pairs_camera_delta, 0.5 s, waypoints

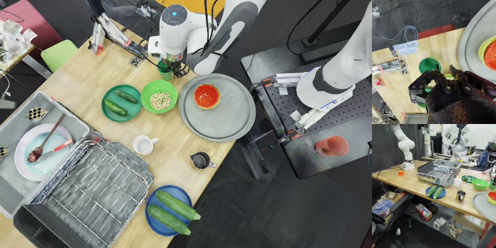R -60 -228 869, -8 19 98, 65 75 -10, 39. Camera 854, 0 -28 -96

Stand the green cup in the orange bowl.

position x=-10 y=-2 z=+9 rotation rx=+0.8 ry=-0.8 rz=+0.1 grip=-1
